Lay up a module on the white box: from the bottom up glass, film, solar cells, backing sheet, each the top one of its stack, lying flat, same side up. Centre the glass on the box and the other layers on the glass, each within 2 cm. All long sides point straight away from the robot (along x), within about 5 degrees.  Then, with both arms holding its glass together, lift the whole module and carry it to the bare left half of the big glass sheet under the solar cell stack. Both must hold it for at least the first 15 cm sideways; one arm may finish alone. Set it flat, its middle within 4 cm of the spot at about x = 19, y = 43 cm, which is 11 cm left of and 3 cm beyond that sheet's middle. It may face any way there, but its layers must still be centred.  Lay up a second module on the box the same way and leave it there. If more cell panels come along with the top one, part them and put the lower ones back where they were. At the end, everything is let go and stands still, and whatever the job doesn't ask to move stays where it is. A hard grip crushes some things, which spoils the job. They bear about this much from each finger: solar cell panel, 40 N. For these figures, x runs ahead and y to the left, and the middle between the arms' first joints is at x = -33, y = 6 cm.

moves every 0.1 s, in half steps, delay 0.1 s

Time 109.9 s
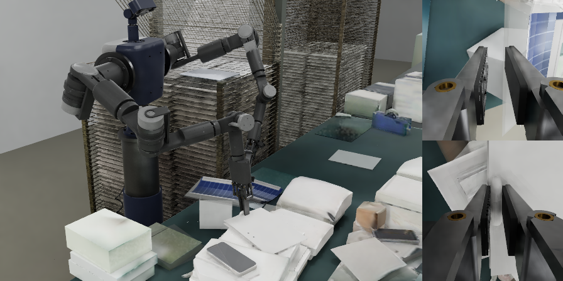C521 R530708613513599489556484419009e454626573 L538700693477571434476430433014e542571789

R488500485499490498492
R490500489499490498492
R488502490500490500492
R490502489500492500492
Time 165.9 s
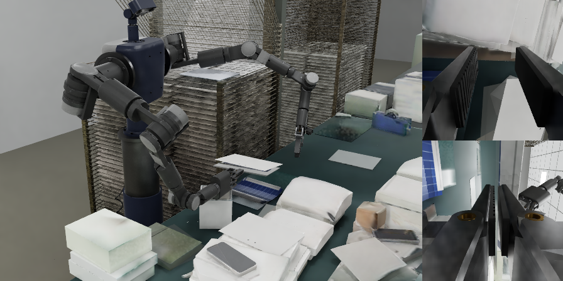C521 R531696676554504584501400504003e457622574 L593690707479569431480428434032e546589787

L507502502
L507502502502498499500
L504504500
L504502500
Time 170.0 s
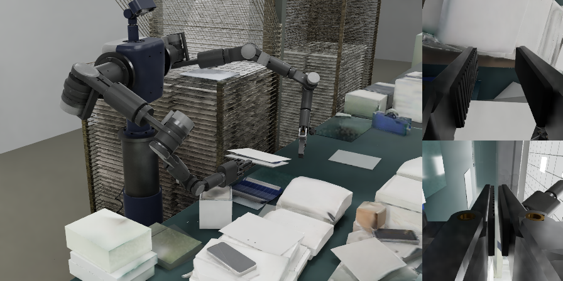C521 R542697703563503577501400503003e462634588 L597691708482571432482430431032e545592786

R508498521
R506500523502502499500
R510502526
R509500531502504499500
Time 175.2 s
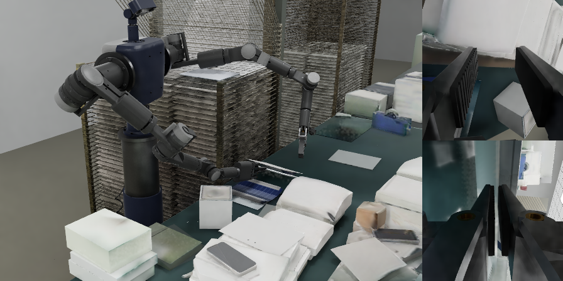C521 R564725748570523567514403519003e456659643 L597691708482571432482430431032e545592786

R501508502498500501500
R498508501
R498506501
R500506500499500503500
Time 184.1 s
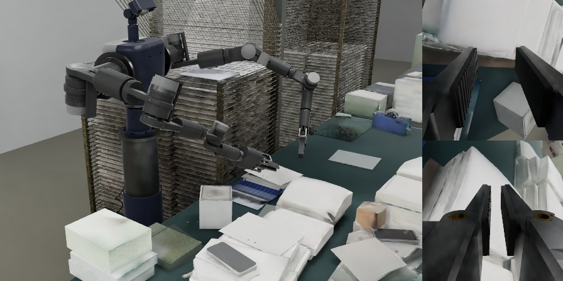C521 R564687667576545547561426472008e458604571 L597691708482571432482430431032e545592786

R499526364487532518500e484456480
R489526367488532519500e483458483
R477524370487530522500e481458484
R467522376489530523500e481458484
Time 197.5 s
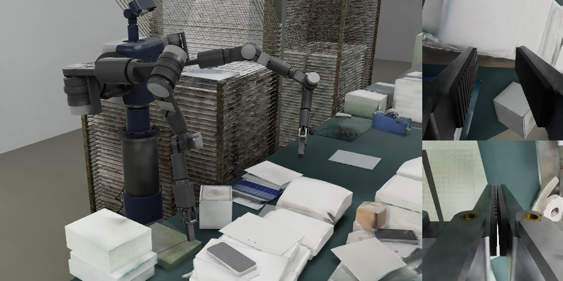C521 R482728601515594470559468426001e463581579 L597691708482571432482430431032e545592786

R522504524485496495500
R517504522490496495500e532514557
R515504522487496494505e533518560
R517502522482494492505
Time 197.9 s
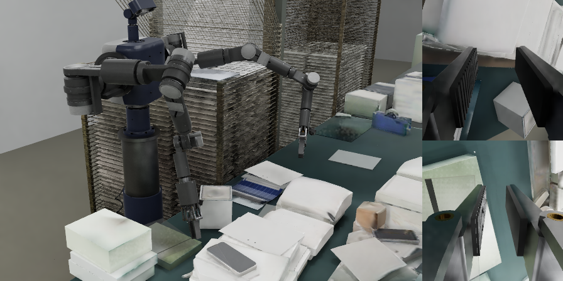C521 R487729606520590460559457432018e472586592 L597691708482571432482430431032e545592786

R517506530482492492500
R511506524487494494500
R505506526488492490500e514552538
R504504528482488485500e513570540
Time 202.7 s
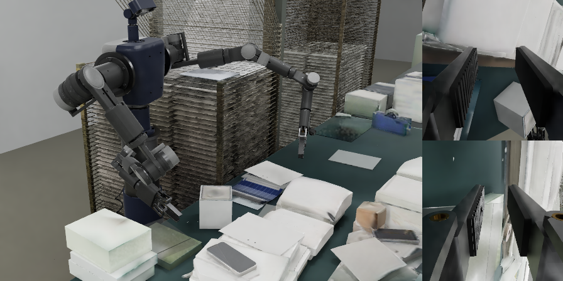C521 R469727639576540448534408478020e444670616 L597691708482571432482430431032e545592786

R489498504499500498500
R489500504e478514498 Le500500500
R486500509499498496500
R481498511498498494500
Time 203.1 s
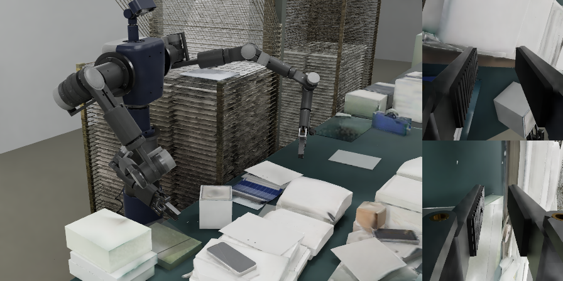C521 R467727641577539449533408479020e440673616 L597691708482571432482430431032e545592786

R477498517498498494500
R477498519498498494500
R477498519496498495500
R477500519496498495500
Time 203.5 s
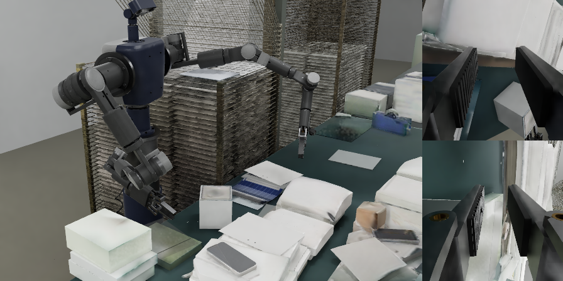C521 R463727643579535449529406481020e436676620 L597691708482571432482430431032e545592786

R477500519498498494500e463522509
R476500515498498494500e456524503
R469502509497500497500
R470502511497500497500
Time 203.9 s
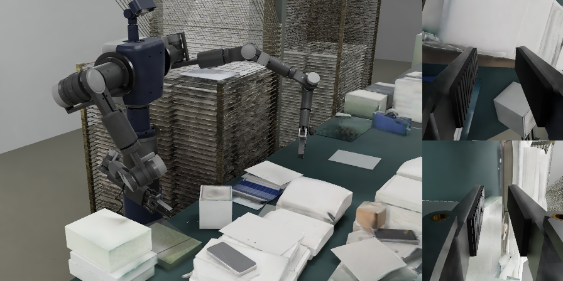C521 R459727648581531451525405482020e431680624 L597691708482571432482430431032e545592786

R473502512496498495500
R473500512496498495500e455520506
R473500512496500495500e449522502
R469504509496500495500
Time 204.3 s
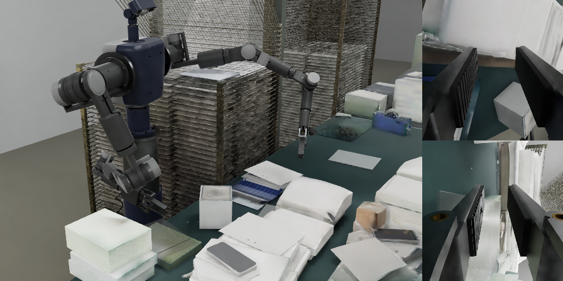C521 R454727651583526451522404484020e425683627 L597691708482571432482430431032e545592786

R471502509
R472504504497500497500
R471506498496500495500e449516493
R471506496496500495500e441516490
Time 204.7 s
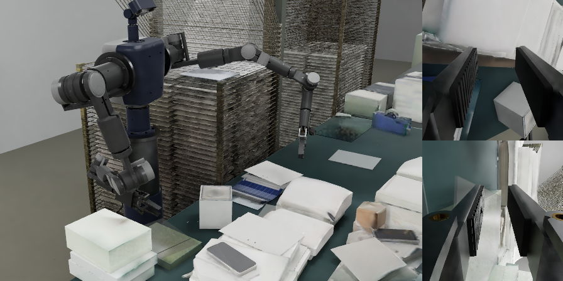C521 R448728652584523451518403486020e418685628 L597691708482571432482430431032e545592786

R464510490494502496500
R467508493494502496500
R468506495494502496500
R469504497494500496500e449510495
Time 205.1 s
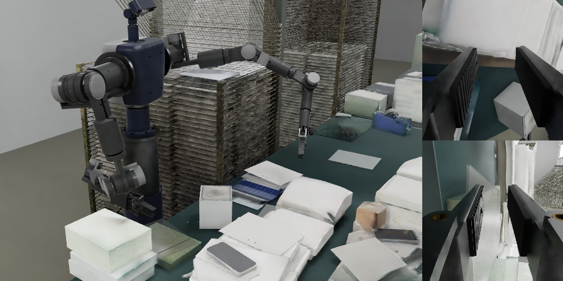C521 R443730652585518451515402489020e409688628 L597691708482571432482430431032e545592786

R473504497494500496500e448508492
R471508485495502498500
R472508483495502498500
R472508483494500496500
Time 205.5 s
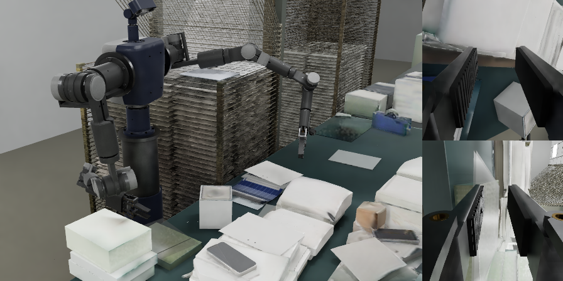C521 R437731651586514450511401491020e401689628 L597691708482571432482430431032e545592786

R474506482494500496500
R473506480494500496500e459502487
R474508482494502496500e455502489
R469508480495502498500
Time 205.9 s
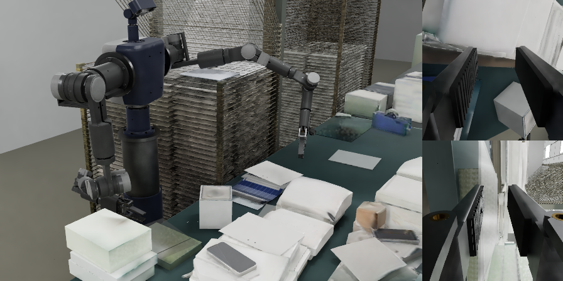C521 R434732649586510451508401493020e396690627 L597691708482571432482430431032e545592786

R472506483495500498500
R483502489
R488502490495502498500
R486504486
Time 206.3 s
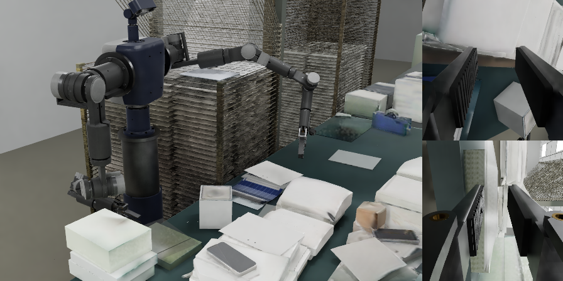C521 R429734646586508449506400495020e391690627 L597691708482571432482430431032e545592786

R482504485
R484502485495500498500
R486502486
R487502488
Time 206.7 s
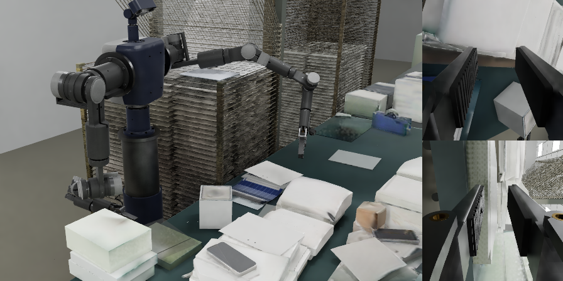C521 R426735643586505449504400497020e388690627 L597691708482571432482430431032e545592786

R488502490497500499500
R488502490
R490500491495500498500
R490500491
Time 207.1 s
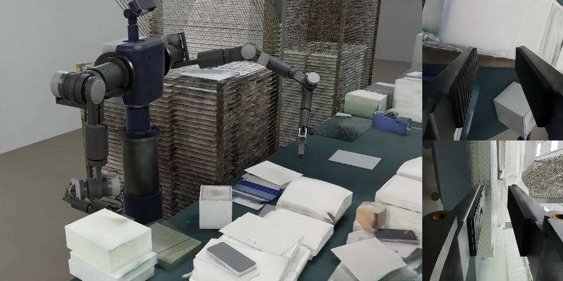C521 R424736642586504449503400497020e386690627 L597691708482571432482430431032e545592786

R491500493e480498492
R493500492e480498492
R490500489
R493500492
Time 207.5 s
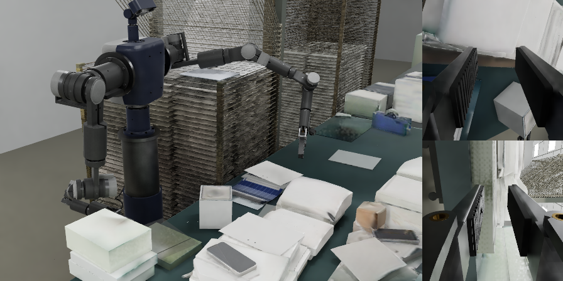C521 R423737641586503449502400498020e384690626 L597691708482571432482430431032e545592786

R493500494497500499500
R493498494
R493498494
R495498493
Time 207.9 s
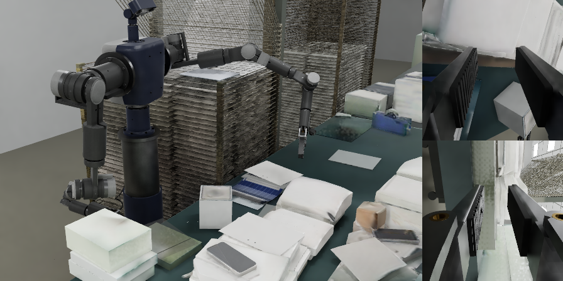C521 R422737640586502449502400498020e383690626 L597691708482571432482430431032e545592786

R493498494497500499500
R493500494
R493500494496502500500
R496498495
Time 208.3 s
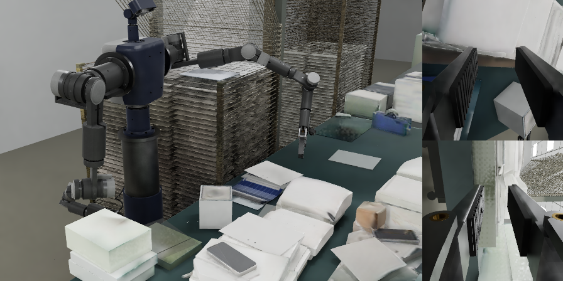C521 R421738639586501449501400499020e382690626 L597691708482571432482430431032e545592786

R494498496
R494498496
R494498496
R496498495
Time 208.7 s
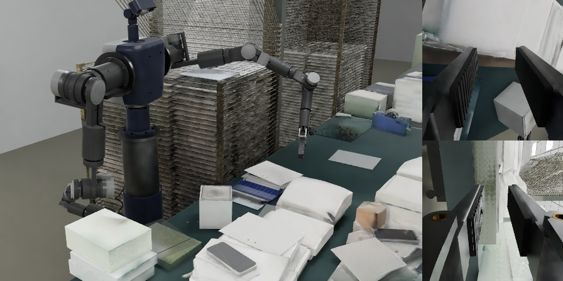C521 R421738639586501449501400499020e381690626 L597691708482571432482430431032e545592786

R499498496
R499498496
R497496497
R497496497
hold
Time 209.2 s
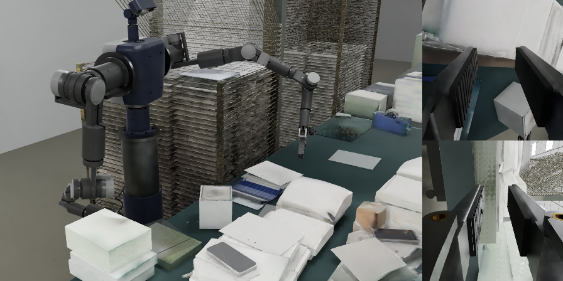C521 R420738639586501449501400499020e381690626 L597691708482571432482430431032e545592786

hold
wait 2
R511500494
R521500488
R526500484
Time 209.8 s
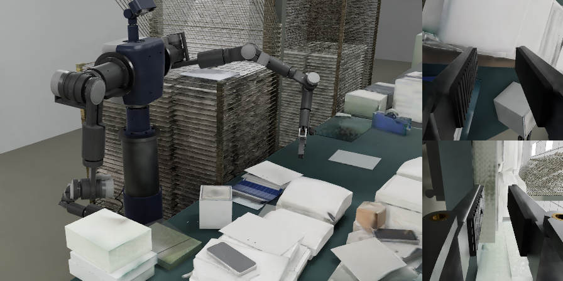C521 R421738638586501449501400500020e381690626 L597691708482571432482430431032e545592786

R526500484
R526498484
R526498484
R525500487
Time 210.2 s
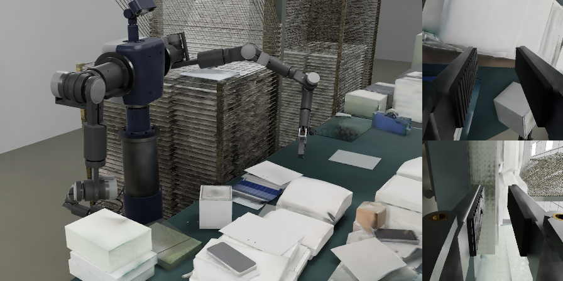C521 R426738635586501449501400500020e385690622 L597691708482571432482430431032e545592786

R521500488499500498495
R517498489499500498495
R511500494499500498480
R504500499500500500484
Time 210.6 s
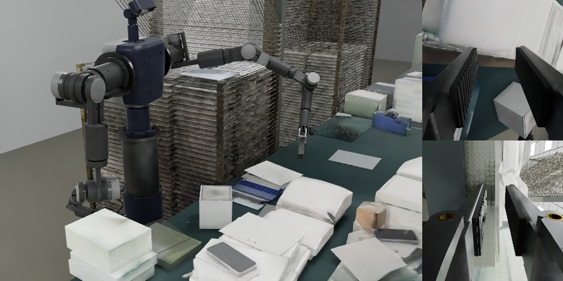C521 R430738632586500449500400500011e388689620 L597691708482571432482430431032e545592786

R502500499500500500494
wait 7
R500500500
R500498500
R500486500
R500474500
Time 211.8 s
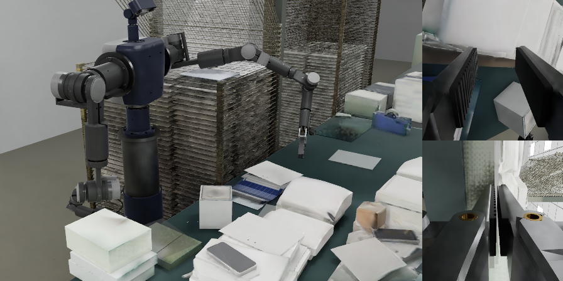C521 R430737632586500449500400501002e388689619 L597691708482571432482430431032e545592786

R502456499
R502442499
R502464499
R504492500
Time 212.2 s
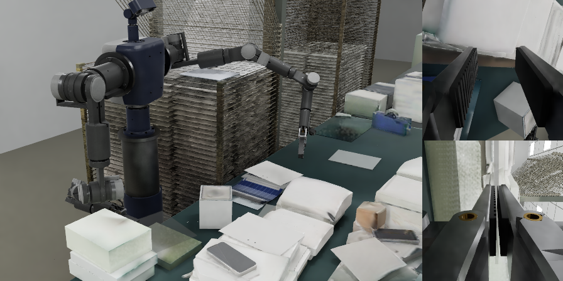C521 R430728632586500448501400501002e392689616 L597691708482571432482430431032e545592786

hold
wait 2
R530466502500490500499
R562432505500478500499
R575420513501474497499
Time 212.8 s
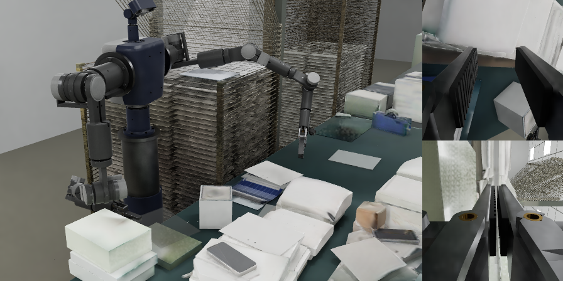C521 R434723633588501453501400501002e397688612 L597691708482571432482430431032e545592786

R576422521501476497499
R554448520502484499499e543480465
R532474516502490499499e512488474
R518488513500494500499
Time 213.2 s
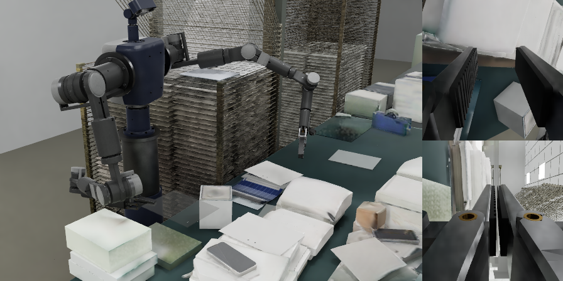C521 R447710637594500467500400500002e411683604 L597691708482571432482430431032e545592786

R518486515500494500499
R521486516500492500499
R521486518500492500499
R521486518500494500499e507494491
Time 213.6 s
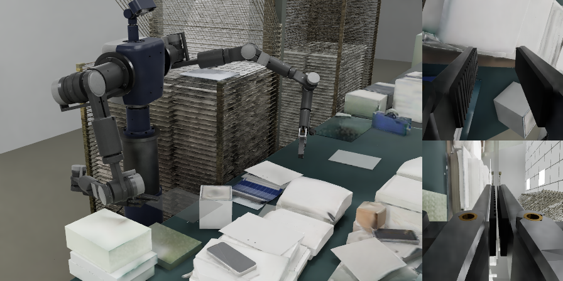C521 R450708639595500470501400501002e413682602 L597691708482571432482430431032e545592786

R518488513e503496490
R516492509500496500499
R521496516499494498499
R523496517499494498499
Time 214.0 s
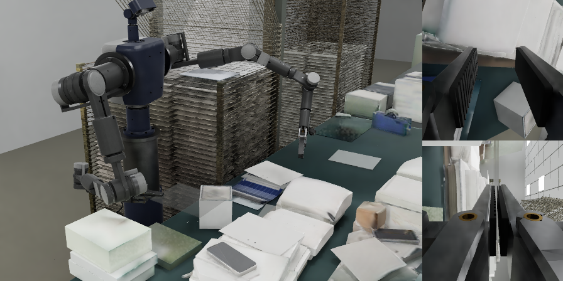C521 R454706643597501475501400501002e415681602 L597691708482571432482430431032e545592786

R521494518500494500499
R523494517500494500499
R524494519500494500499
R524494519500494500499
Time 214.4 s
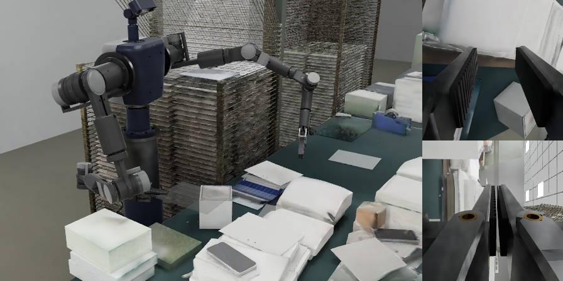C521 R459705646598500479501400501002e418680601 L597691708482571432482430431032e545592786

R518496515500494500499
R520498514500494500499
R523498515500494500499e529492509
R525498516499494498499e531490510
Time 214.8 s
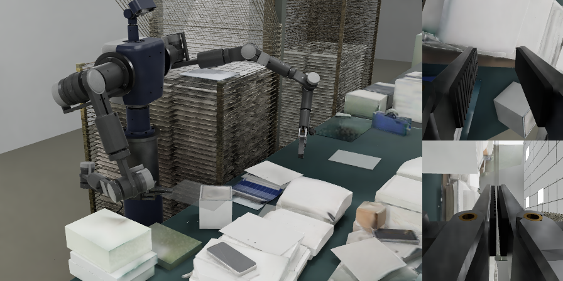C521 R463705650599501483501400502002e422678601 L597691708482571432482430431032e545592786

R527496520501494497499
R523498517502494499499
R523498517500494500499
R525498516499494498499
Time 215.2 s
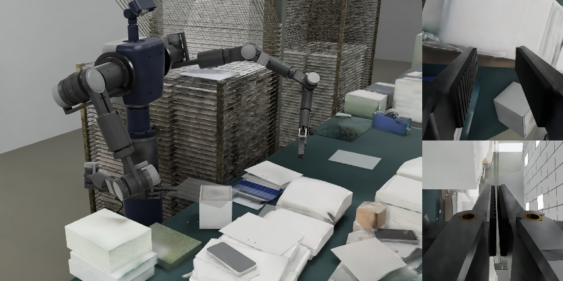C521 R467705653599501488501400501002e427677602 L597691708482571432482430431032e545592786

R522498513
R519498512500496500499
R519500516500494500499e524490508
R520500514e525490510
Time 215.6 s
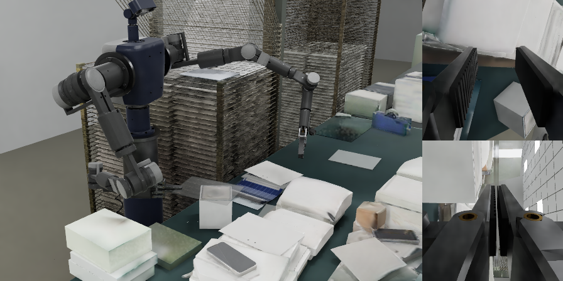C521 R472705656600501491501400501002e430675602 L597691708482571432482430431032e545592786

R519498516500496500499
R516498513500496500499
R515498512
R514500510500496500499
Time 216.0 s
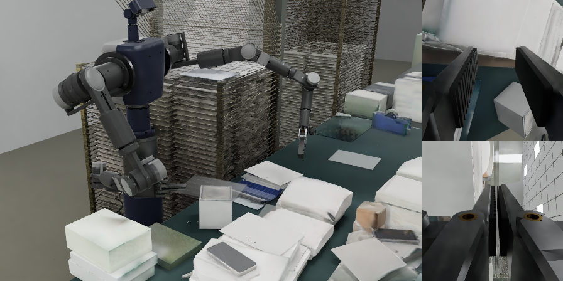C521 R475705659600501494501400501002e433674603 L597691708482571432482430431032e545592786

R512500508
R511498507
R509498507500498500499
R509500507e516492509
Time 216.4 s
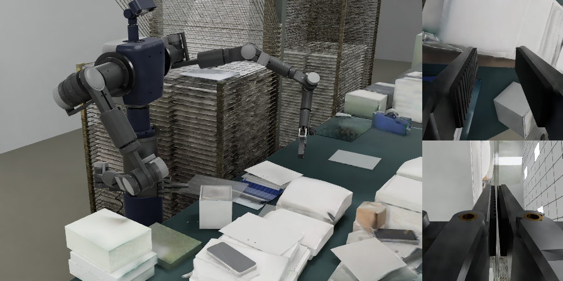C521 R477705661600501496501400501002e435673604 L597691708482571432482430431032e545592786

R508500505499498498499e517494511
R507498508
R504502505
R501504502
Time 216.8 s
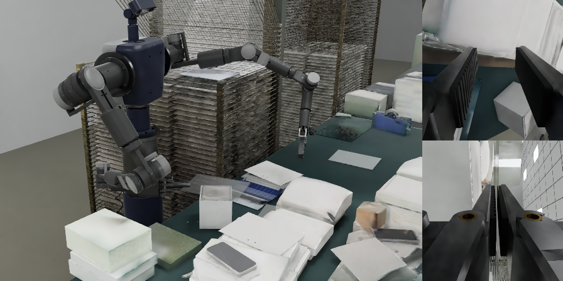C521 R479705662600500497500400502002e437672605 L597691708482571432482430431032e545592786

R500506500
R500506500
R500504500
R501504502
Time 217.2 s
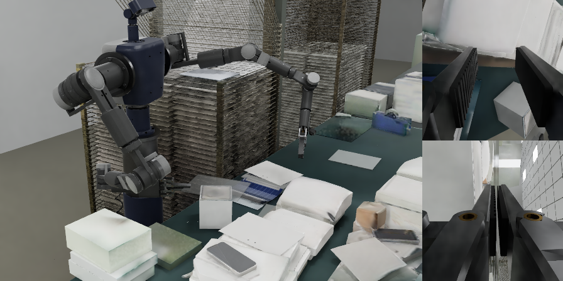C521 R479706662600500497500400502002e437672605 L597691708482571432482430431032e545592786

R501506502
R500506500
R500504500e508498505
R500504500e508496505
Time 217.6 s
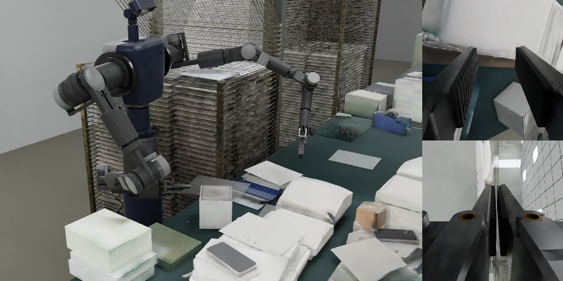C521 R479707662600500498500400502002e437672605 L597691708482571432482430431032e545592786

R501504504
R501504502500498500499
R500504500
R500504500
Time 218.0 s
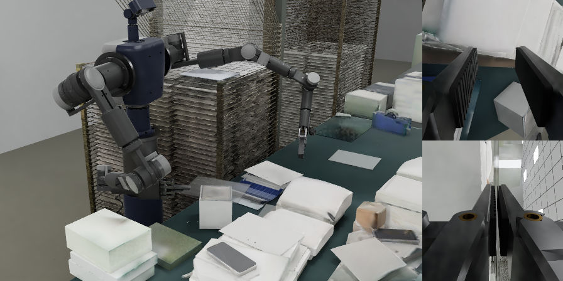C521 R479708663600500498500400501002e437672606 L597691708482571432482430431032e545592786

hold
hold
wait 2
R499504498
R499506498
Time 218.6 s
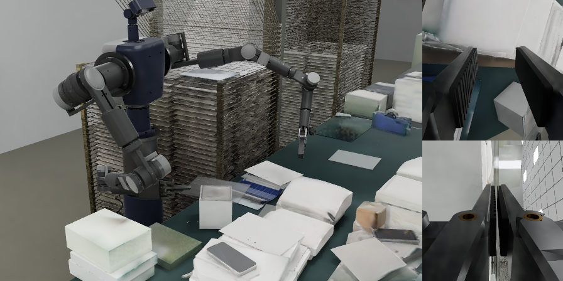C521 R479709663600500498500400501002e437672606 L597691708482571432482430431032e545592786

R499506498
R499506498500498500499
R499504498
R499504498
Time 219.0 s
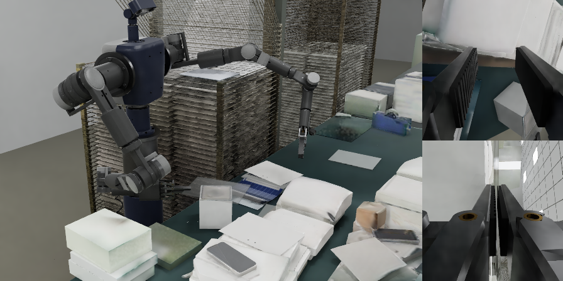C521 R479710663600500499500400501002e437672606 L597691708482571432482430431032e545592786

R499504498
R499504498
R499504498500498500499
R500504500
